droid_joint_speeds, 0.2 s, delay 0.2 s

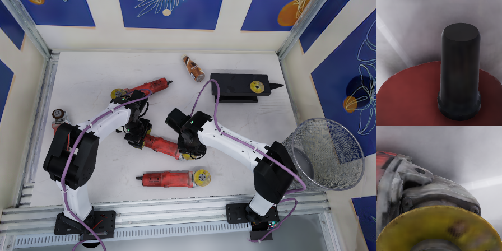R joints 46 105 78 -64 1 59, 233 -72 87, 0 -2 -100, -21 -98 2, 26. L joints -25 115 77 -52 16 -91, 305 107 30, -12 -24 -96, 92 -40 -1, 49. Camera -18 23 925, 39 -10 -91, -6 -99 9

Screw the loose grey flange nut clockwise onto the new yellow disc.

[0.01, -0.01, -0.01, 0.00, -0.01, 1.08, 1.00, 0.00, 0.00, 0.00, 0.00, 0.00, 0.00, 0.93]
